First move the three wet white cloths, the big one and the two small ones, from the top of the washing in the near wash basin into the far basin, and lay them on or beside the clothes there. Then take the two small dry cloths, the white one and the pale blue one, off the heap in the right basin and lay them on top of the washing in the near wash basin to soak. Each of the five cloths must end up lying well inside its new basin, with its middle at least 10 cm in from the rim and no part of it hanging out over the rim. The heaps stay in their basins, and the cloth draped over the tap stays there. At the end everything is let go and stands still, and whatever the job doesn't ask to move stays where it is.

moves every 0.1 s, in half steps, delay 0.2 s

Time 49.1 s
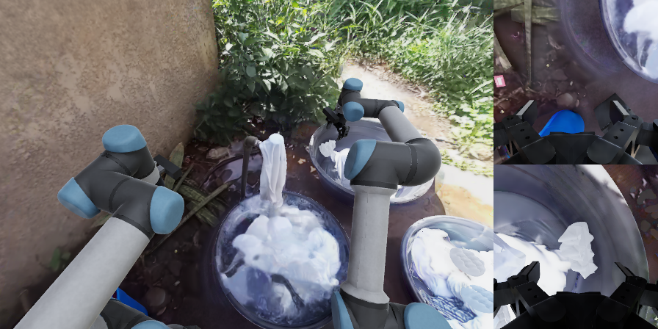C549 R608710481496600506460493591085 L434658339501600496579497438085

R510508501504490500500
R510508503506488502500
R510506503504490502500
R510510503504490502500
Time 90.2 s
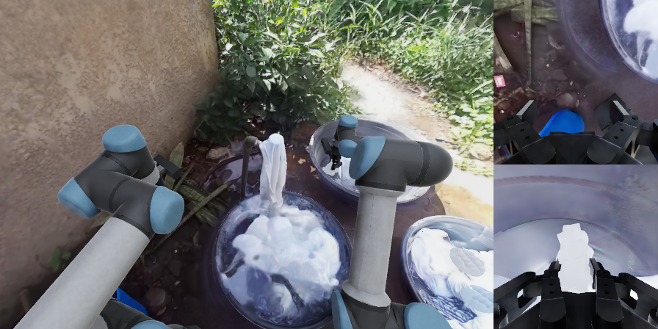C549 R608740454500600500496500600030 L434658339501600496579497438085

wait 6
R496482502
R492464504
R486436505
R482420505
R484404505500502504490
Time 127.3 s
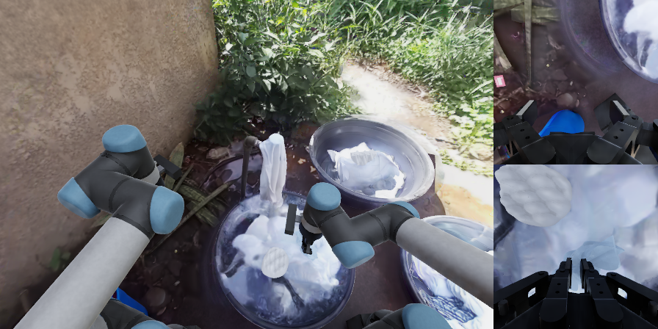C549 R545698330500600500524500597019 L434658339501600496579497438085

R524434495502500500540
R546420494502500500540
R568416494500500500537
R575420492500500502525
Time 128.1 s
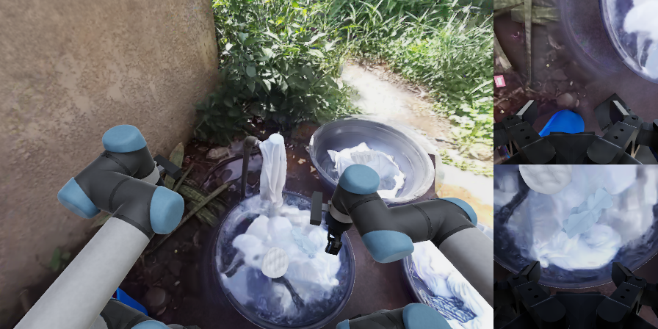C549 R563675327500600499524501597084 L434658339501600496579497438085

R544454496
R518478499
R502496502
hold
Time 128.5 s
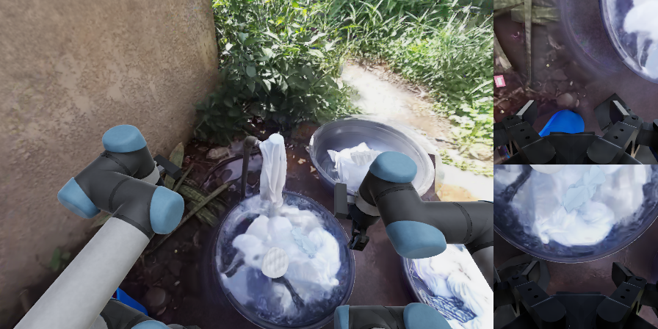C549 R572666325500600500524500597084 L434658339501600496579497438085

hold
hold
hold
hold
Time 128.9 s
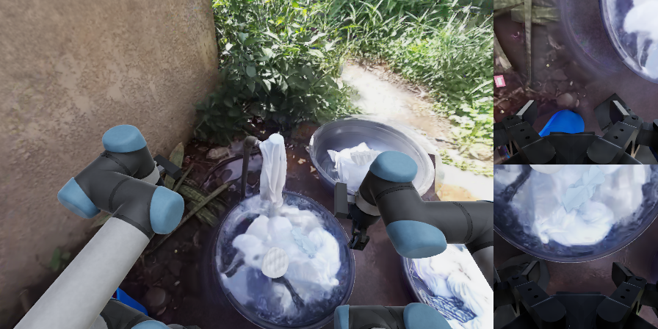C549 R572666326500600500524500597084 L434658339501600496579497438085

hold
hold
hold
hold
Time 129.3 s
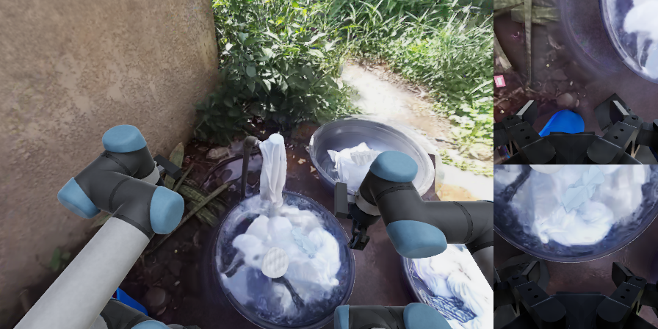C549 R572666326500600500524500597084 L434658339501600496579497438085

hold
hold
hold
hold
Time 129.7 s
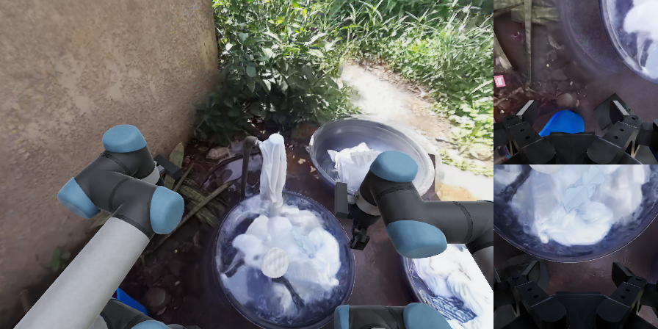C549 R572666326500600500524500597084 L434658339501600496579497438085

done
